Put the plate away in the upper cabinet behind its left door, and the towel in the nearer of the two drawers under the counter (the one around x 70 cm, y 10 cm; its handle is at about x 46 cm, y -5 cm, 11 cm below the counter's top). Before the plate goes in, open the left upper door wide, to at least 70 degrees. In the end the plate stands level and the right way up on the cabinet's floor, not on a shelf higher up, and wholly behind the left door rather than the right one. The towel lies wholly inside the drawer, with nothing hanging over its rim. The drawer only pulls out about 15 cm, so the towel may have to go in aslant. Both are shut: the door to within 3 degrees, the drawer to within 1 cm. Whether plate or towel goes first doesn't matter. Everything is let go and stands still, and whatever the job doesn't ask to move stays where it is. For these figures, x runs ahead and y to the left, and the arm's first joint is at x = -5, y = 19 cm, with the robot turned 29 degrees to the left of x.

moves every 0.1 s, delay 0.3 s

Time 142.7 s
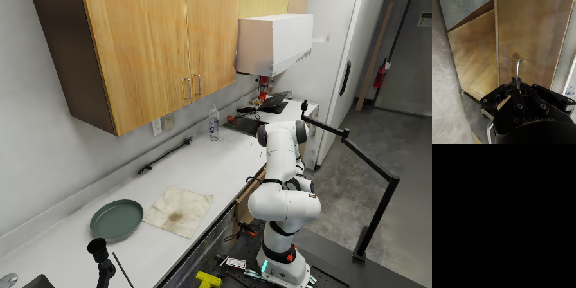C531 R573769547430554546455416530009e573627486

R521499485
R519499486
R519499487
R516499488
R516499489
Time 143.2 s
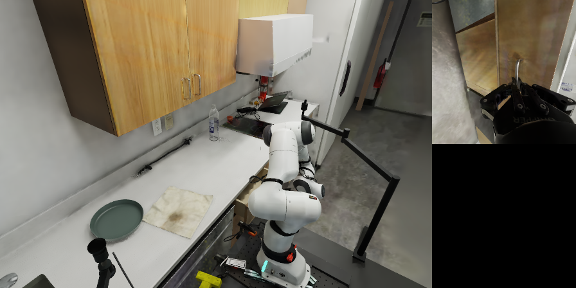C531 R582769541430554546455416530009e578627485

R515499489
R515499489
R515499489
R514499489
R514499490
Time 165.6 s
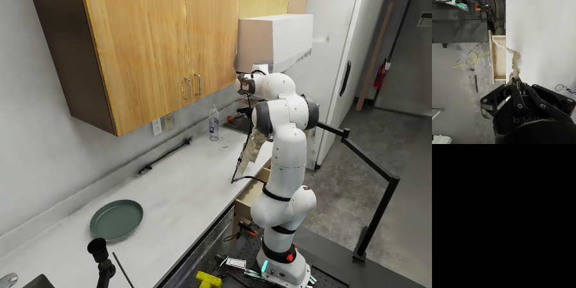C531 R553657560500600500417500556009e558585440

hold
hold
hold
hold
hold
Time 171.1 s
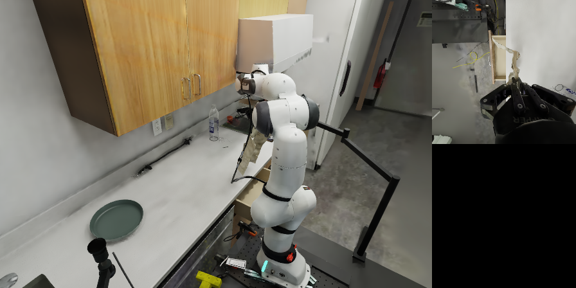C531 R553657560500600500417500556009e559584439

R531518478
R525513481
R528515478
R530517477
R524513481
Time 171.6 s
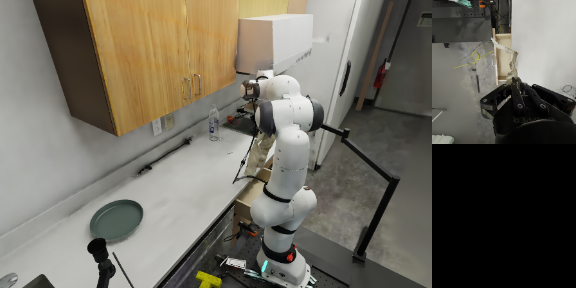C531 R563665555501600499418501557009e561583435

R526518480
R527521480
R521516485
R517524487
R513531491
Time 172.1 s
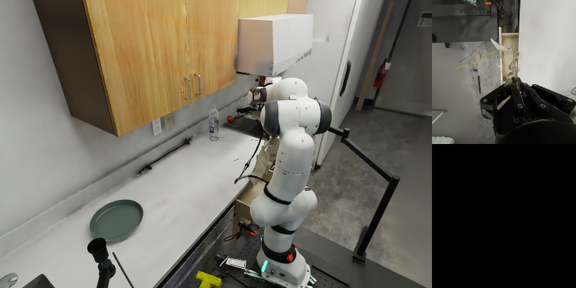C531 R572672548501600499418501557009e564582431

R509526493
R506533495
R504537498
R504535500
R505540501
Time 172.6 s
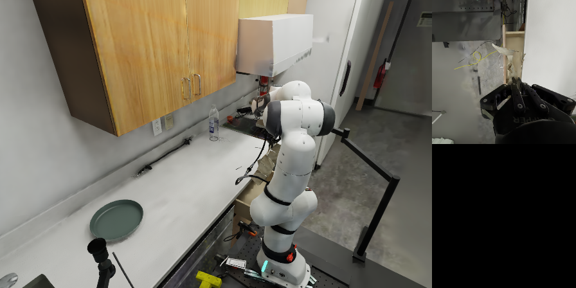C531 R576682544501600500417501556009e566582429

R507544503
R507537504
R511539502
R514540500
R513531500
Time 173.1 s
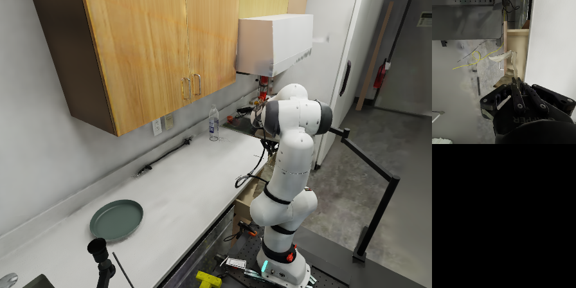C531 R576696542502600500417501555009e565582432

R516533498
R518535497
R516529498
R516534498
R514540498
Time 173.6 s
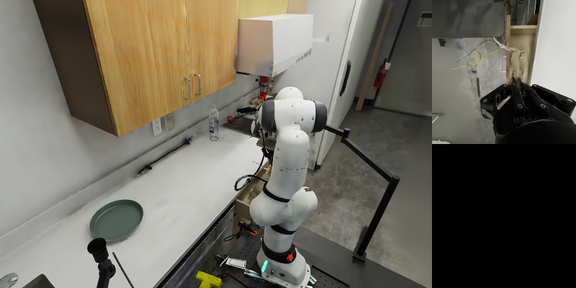C531 R579709540502600500417501555009e563584438

R511534500
R508539503
R505542506
R504533507
R500537510
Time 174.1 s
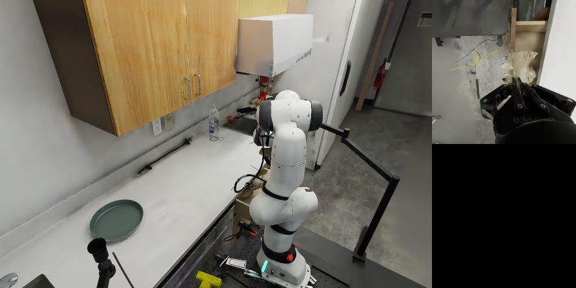C531 R583721537501600500417501555009e562586444

R495540514
R496531514
R493535517
R490539519
R493532519
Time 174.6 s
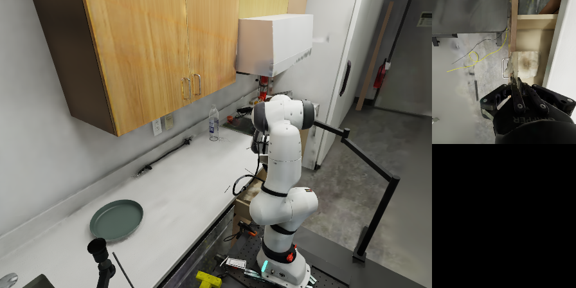C531 R580733538501600500417500555009e559590453

R490533521
R488532523
R491526522
R491526521
R493526519
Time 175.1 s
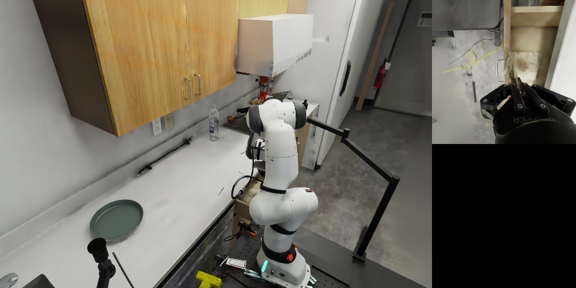C531 R575744541501600500417501555009e556596461

R494525518
R497521516
R500519514
R502518512
R503517511
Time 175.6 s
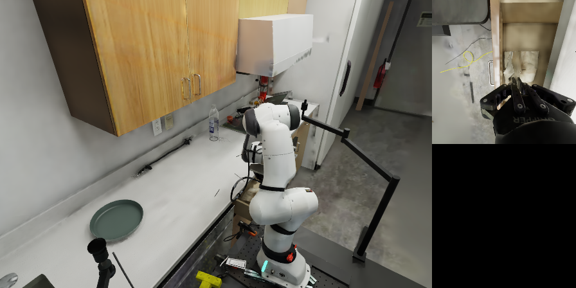C531 R570751545501600500416501554009e553601467

R503516510
R503516510
R503516509
R503515509
R503513509
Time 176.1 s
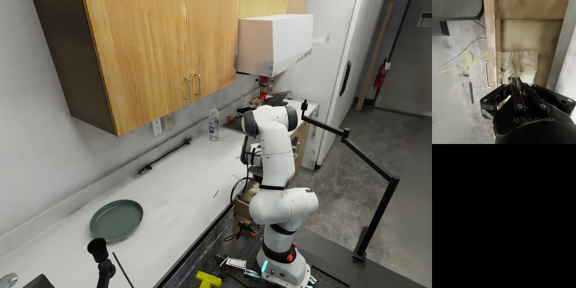C531 R570755546501600500416501555009e553604470

R503510509
R503508509
R503506509
R503506508
R503506507
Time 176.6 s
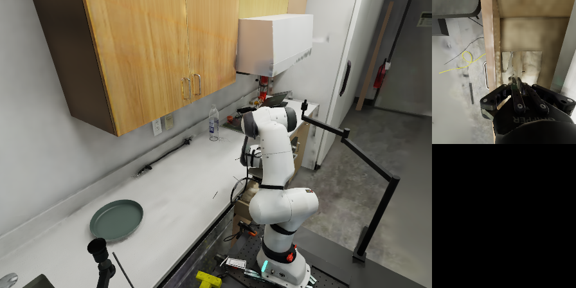C531 R570758546502600500417501555009e553606472

R502505504
R500503502
hold
R498499499
R498498498
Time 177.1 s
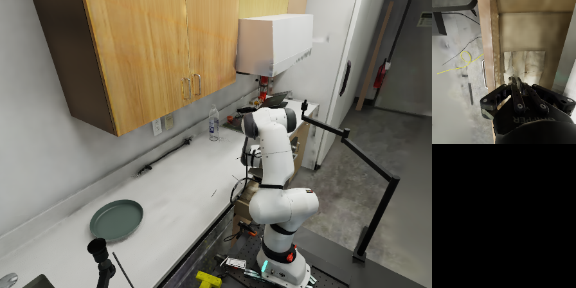C531 R571760548501600500417500556009e553607474

R499498498
R499498497
R500498498
R500498498
R500497498
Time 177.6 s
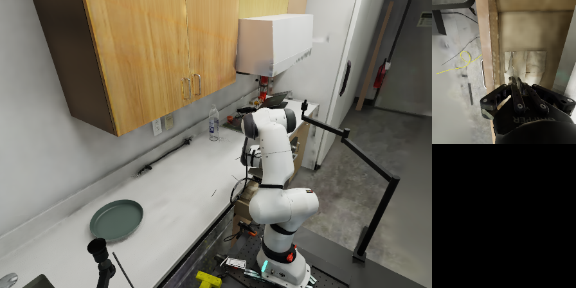C531 R571760548500600500417500556009e553608474

R500497499
R500497499
R500497499
R500497499500500500514
R500497499500500500514
R500498499500500500514
R501499499500500500505
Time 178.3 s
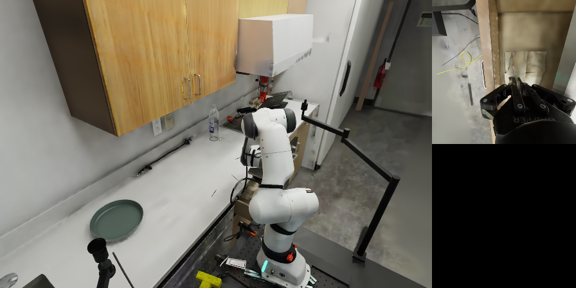C531 R571760548500600500417500556009e553608474

hold
R501500498
R501500498
R501500498
hold
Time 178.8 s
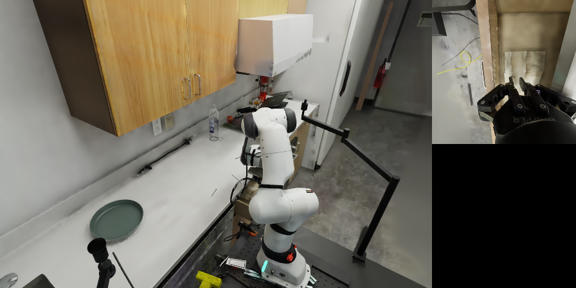C531 R571759548500600500417500556023e553608474

hold
hold
R500478500
R500456500
R504441498501500502500
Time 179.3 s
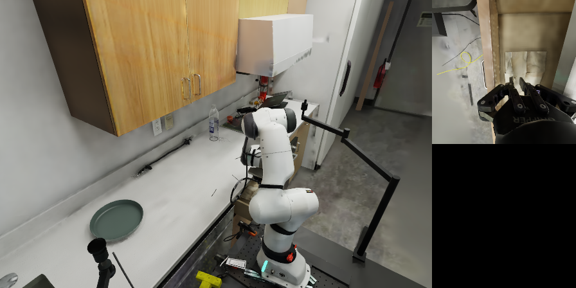C531 R571759548500600500417500556023e553606472

R508434495503500504500
R518441489506500509500
R528451484509499514500
R529467483509500514500
R525479486507500512500
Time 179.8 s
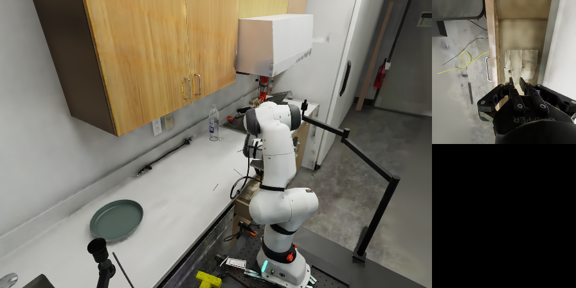C531 R573742549496600503417495556023e556599464

R515487491506500509500
R506492496505499507500
R502494499504499506500
R503495500503499505500
R505495501503500504500
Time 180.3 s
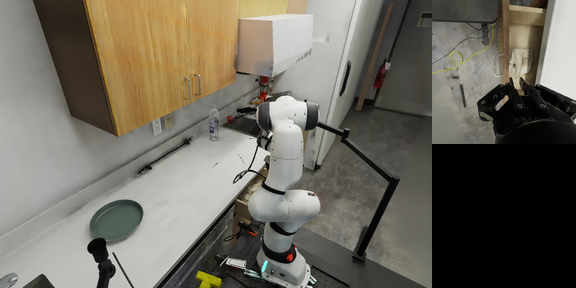C531 R583732543481597512420477555023e565591454

R506494501503500504500
R506495501503500504500
R503496501502500503500
R502497502
R500498502
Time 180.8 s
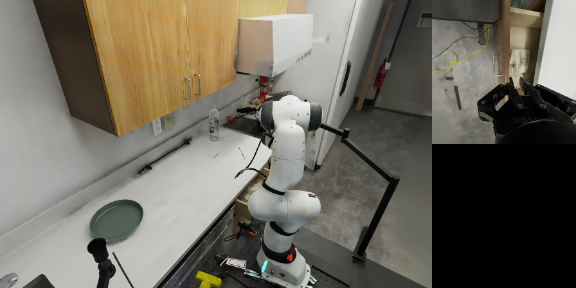C531 R585731542476596516421471553023e567590453

R499499503
R499500503
R499500503
R500500503
R501500503
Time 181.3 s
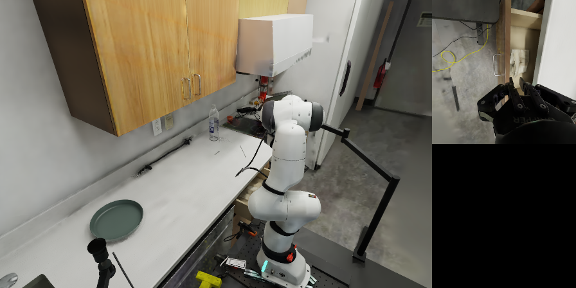C531 R585730542474595516421470553023e568590452

R502500503
R502500503
R501500503
R501500503
R501500502
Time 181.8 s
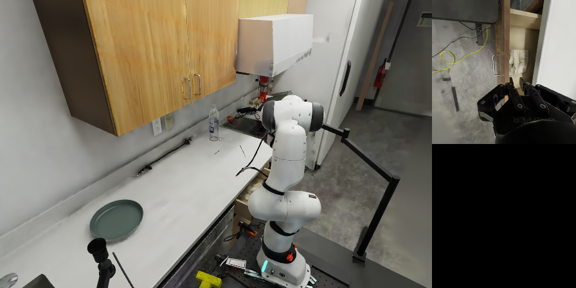C531 R585730542474595516421469553023e568590452

R501500502
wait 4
R511511501505501506494
R520521501509501513494
R531531500512500518489
R537539499512499521494
R536542504512498523489
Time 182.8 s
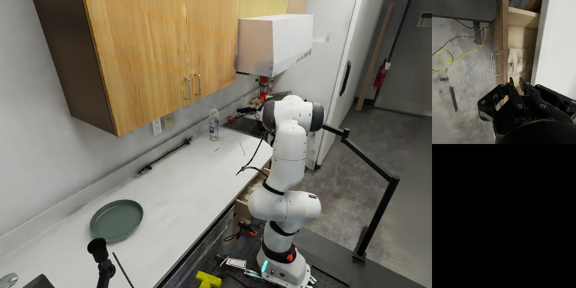C531 R586730543470593522423462552016e571591453

R533543509513498523494
R526546514513498522490
R520549516513498521495
R512541515509498516500
R506544517507499514500
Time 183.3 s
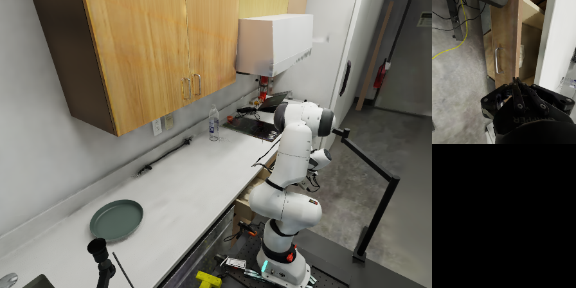C531 R600742541447576537437435543004e585600461

R501546518507499513500
R499547519507498513500
R494550520507498512500
R492551522506499512500
R492540518504499509500
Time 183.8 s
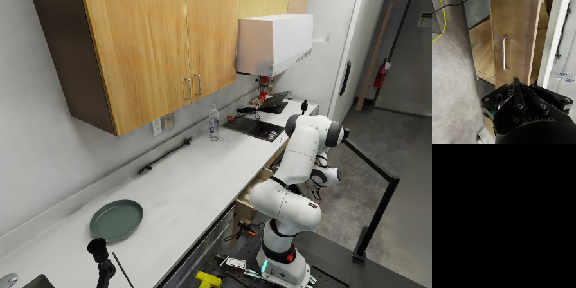C531 R604756545435561546450421534000e599616470

R483529519503499507500
R475519521502499505500
R466510524501499504500
R460507525
R465508520
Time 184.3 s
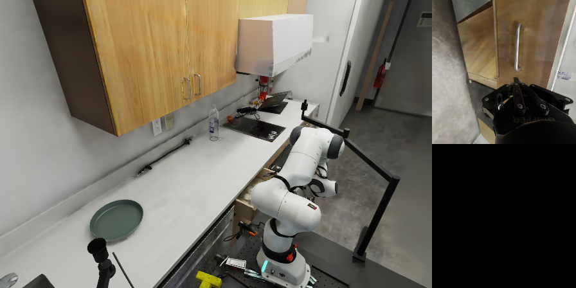C531 R600769552430551549457414529000e605631475

R459508522
R454508525
R456508524
R454508526
R455508525
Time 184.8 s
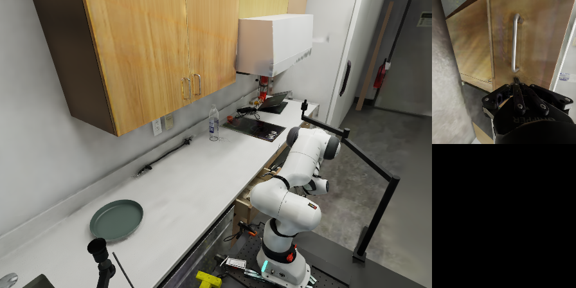C531 R589768560429549550459413527000e602633478

R459508523497500501500
R468508517497500501500
R473508514497500501500
R477509511497500501500
R479509510497500501500
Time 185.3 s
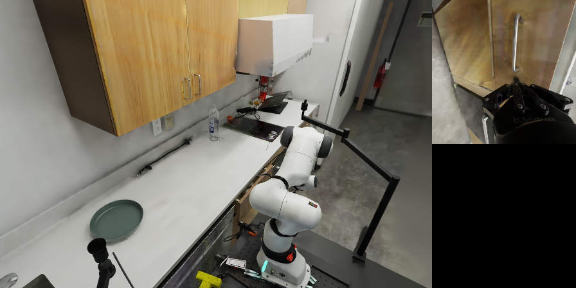C531 R576768569429549550458413526000e597634482

R482509508497500501500
R483509508496500501500
R483509507496500501500
R484509507496500501500
R484509507497501501500
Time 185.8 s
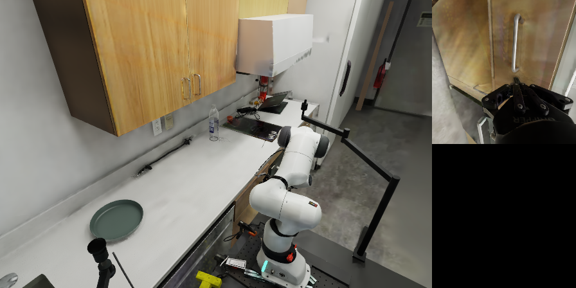C531 R571768572429549550458413526000e594634483

R484509507497501501500
R484509507497500501500
R485509506497500500500
R487509505497500500500
R489509504497500501500
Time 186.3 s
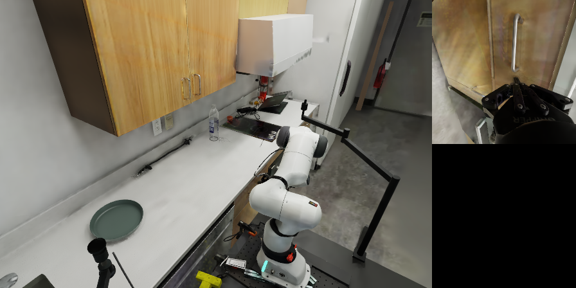C531 R569768574429549550458413526000e593635484

R491509503497500501500
R492509502497500501500
R492509502497500501500
R492509501497500501500
R493508500
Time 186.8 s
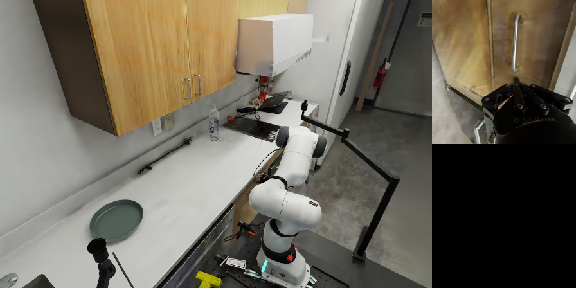C531 R568768575429549550458413526000e593636484

R495506499
R497505499
R499503499
hold
R501500498
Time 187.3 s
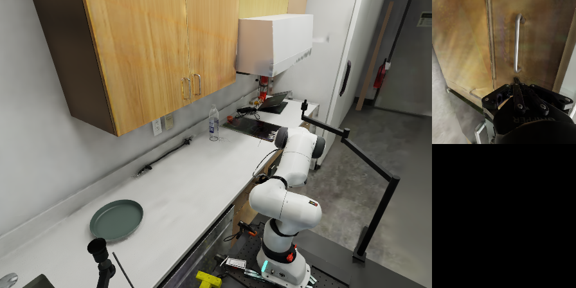C531 R566770576428549549459413528000e592637485

R502500499
R502499499
R502499499
R502499499
R502499499
R502499499
R502499499
R502499499
R501499499
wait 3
R515486486
R529473474
R534457465501499498500
R533443458502497496500
